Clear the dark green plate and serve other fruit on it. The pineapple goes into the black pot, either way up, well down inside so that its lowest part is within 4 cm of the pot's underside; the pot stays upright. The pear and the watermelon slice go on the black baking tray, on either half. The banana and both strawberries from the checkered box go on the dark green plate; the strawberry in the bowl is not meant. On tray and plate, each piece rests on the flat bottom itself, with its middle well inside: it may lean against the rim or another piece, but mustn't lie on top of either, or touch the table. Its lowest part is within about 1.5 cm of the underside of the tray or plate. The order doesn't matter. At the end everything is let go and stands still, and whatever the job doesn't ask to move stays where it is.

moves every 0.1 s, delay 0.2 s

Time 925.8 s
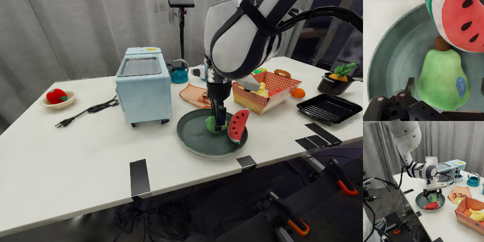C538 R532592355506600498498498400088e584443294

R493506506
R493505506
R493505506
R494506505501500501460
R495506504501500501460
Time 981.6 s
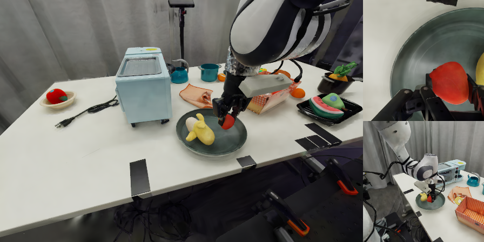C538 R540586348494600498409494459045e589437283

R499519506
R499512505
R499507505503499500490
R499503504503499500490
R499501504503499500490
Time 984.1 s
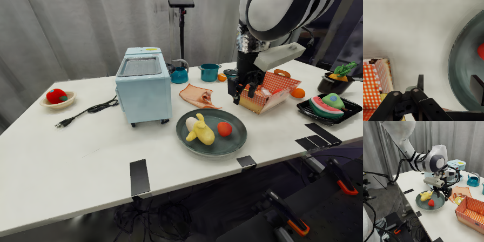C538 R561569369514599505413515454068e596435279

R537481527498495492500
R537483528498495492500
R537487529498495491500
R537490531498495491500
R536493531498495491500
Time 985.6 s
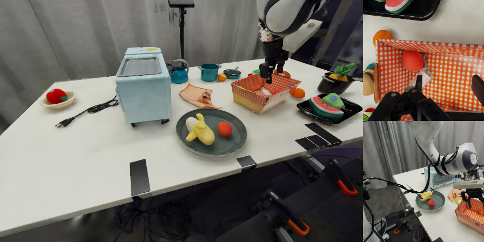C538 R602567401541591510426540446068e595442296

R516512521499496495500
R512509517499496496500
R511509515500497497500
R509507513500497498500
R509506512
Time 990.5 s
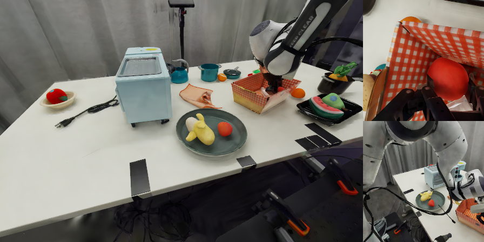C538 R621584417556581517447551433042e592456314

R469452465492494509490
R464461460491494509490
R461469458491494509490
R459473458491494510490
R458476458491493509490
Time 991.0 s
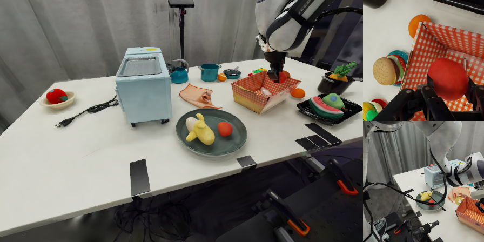C538 R611570413548586517447544428042e595447305

R458478457491493509490
R458480457491493509490
R457482457491493509490
R457485457492493509490
R456487457492493509490
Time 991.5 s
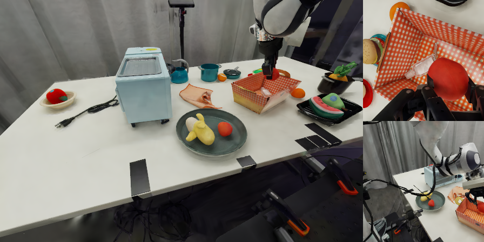C538 R596563405538591516449535422042e596442296

R455489456492493509490
R455490456491492509490
R456492457491492509490
R456494457492492508490
R457496458492492508490
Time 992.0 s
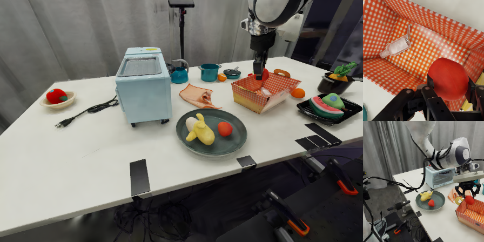C538 R578561395527595513452525416042e595439290

R456498458492492508490
R456500458492492509490
R457501459492492509490
R457504460493492509490
R458505461493492509490
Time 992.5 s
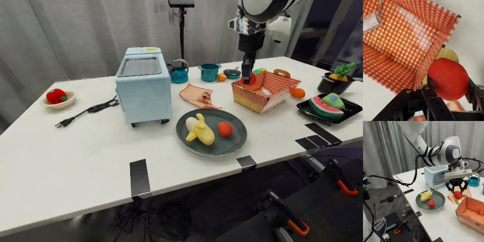C538 R562562385518598509457516411042e594438287

R457508462493492510490
R458510463494492510490
R458513465494491510490
R459517466494491510490
R470513474495493508490
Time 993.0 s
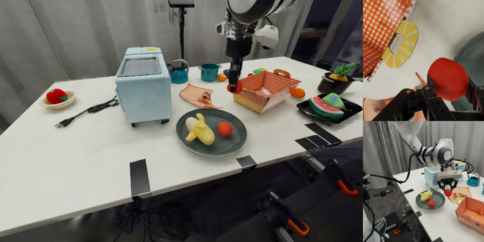C538 R547566376508600504463506407042e592438286

R474515477495494508490
R476515479495494507490
R477515479496494507490
R481512482496495506490
R483511483497495505490
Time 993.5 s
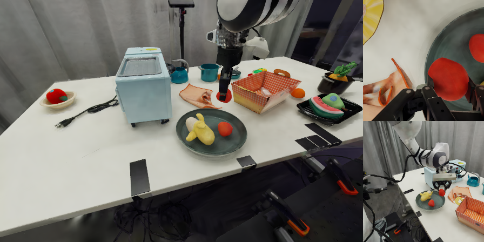C538 R538572370501600500468501405042e590439288

R485509484497496505490
R485508485497496505490
R486507485497496504490
R487506485498496504490
R488505486498497504490
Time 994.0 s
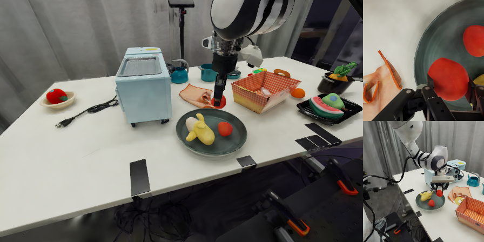C538 R534575368498600499470498405042e588440289

R488505486498497504490
R489505486497497504490
R492504487498497503490
R493502488498497503490
R495500489498497502490
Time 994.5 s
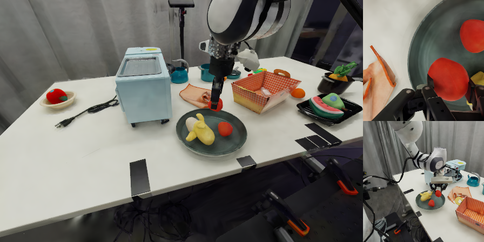C538 R532577367497600498471497404042e587440290

R495499489498498502490
R495499489498498502490
R495499489498498502490
R497499491499498502490
R499499493
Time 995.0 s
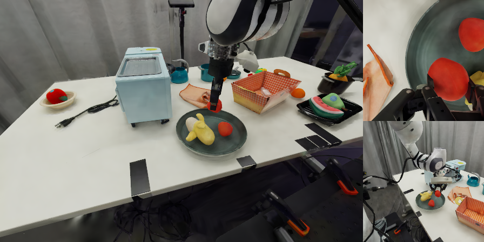C538 R530577366496600497472496404042e587441290

R502498496
R503497498
R503496500
R502497501
R501498501
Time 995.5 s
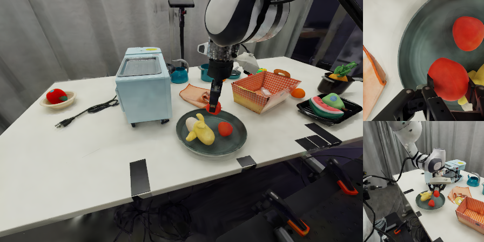C538 R530578364495600496473495404042e587440290

hold
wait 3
R499509500500498500490
R498516499500496500490
R498526499500496500490
R497534500499497499490
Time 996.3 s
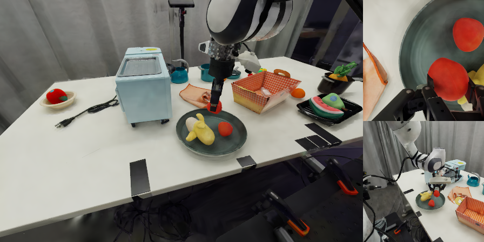C538 R530578364494600497475496403042e587441290

R498534502
R498532503
R498526505
R498521506
R497515506
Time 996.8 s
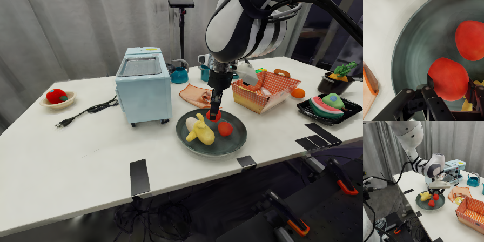C538 R531588362494600496476495403042e584443294

R497510506
R497507506
R497505507
R497505507
R498504507
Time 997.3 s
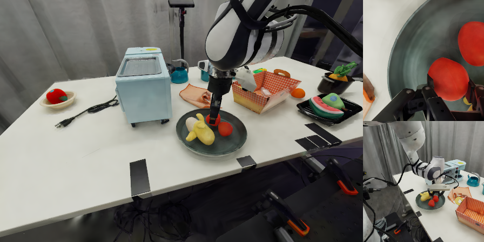C538 R530590362494600496476495403042e583444296

R498505505501499499518
R499504503500499500518
R499502501500500500518
R500500501500500500511
R501490501
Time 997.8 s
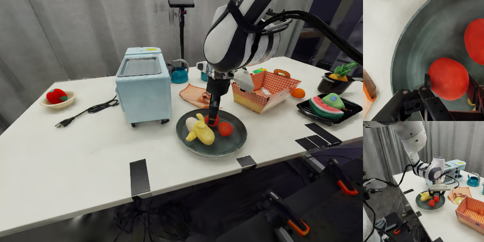C538 R530592364495600496477495403057e583445298

R501481500
R504466498
R507452495
R511439489499500499512
R514431485499500499512
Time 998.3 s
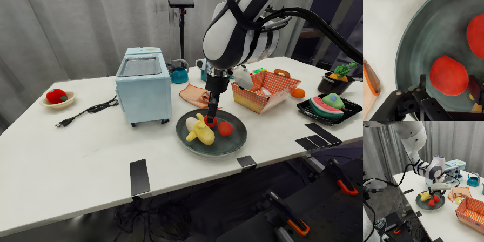C538 R529585365495600497478496403061e585443293

R516430480499501500520
R518432476499501500512
R519442473498501501518
R518452472498501501509
R515469476498501501507
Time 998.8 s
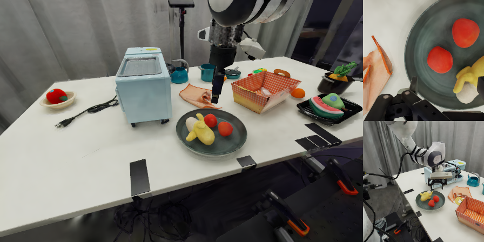C538 R531564364496600499478498402083e590437282

R512483480
R509494483497501501500
R507499485497501501500
R506499486497501501500
R505498489
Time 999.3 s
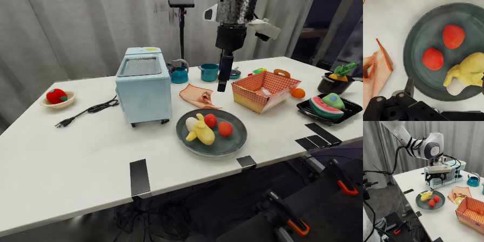C538 R534557360496600498478497403090e595434274

R503496492
R501496495
R500497498
hold
hold
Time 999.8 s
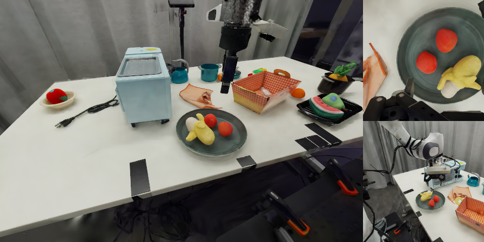C538 R535556358495600497477496403090e596434272

R499502502
R499502502
R499502502
R499502502
R499502502
R499502502
R499502502
R499501502
R499500502
R499500502
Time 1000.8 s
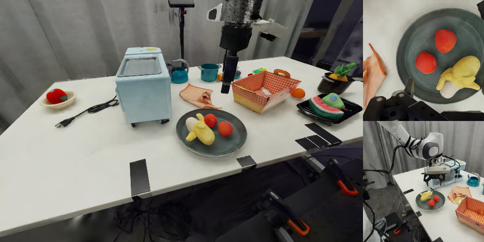C538 R535556357495600496477495403090e596434272

R499499502
R499499502
R499499502
R499499502
R499500502
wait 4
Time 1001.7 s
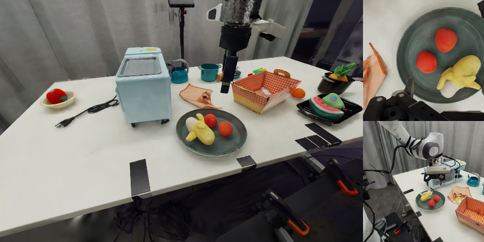C538 R535556358495600497477495403090e596434272

hold
hold
hold
hold
hold
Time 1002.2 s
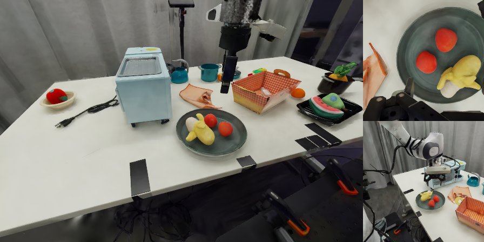C538 R535556358495600496477495403090e595434272

done
